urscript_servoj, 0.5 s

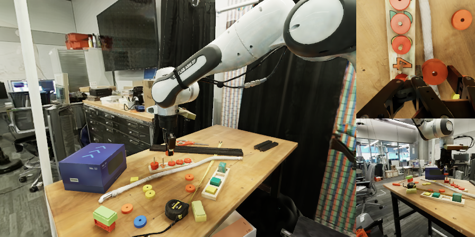R joints -1 21 5 -100 -2 121 -59, 652 32 107, 1 -2 -100, -89 45 -2, 35. Camera 115 474 432, 71 -66 -25, -68 -73 -3
servoj([-0.0250, 0.3699, 0.0888, -1.7388, -0.0394, 2.1139, -1.0240])
rq_move(145)

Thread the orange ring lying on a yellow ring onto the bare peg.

servoj([-0.0391, 0.5593, 0.0930, -1.5297, -0.0229, 2.0877, -1.0597])
rq_move(254)
